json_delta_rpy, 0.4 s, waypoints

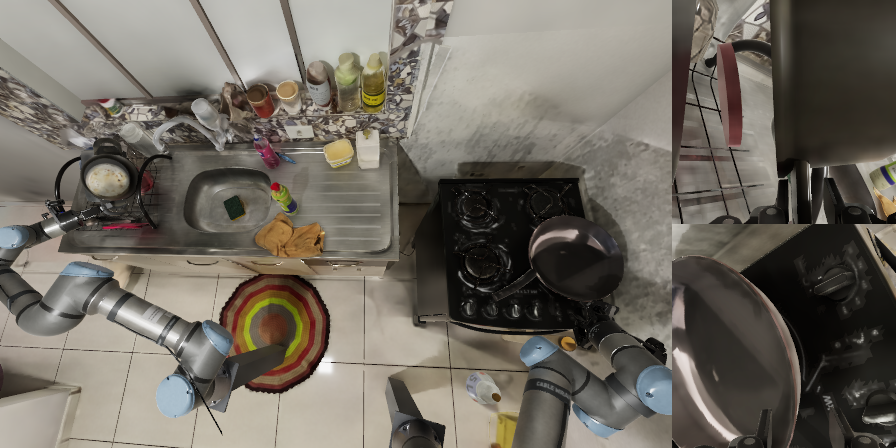R 508 -710 157, 52 -4 -85, -84 18 -52, 40. L 518 975 52, 71 -64 -30, -24 -61 75, 25. Camera 349 -131 1118, 26 16 -95, 24 -97 -10

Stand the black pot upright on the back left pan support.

{"right": {"position": {"x": 0.0, "y": 0.0, "z": -0.1}, "rotation": {"roll": 0.0, "pitch": 0.1, "yaw": 0.0}}, "left": {"position": {"x": -0.1, "y": 0.5, "z": -3.4}, "rotation": {"roll": -0.4, "pitch": 0.0, "yaw": 0.0}, "grip": 0.01}}
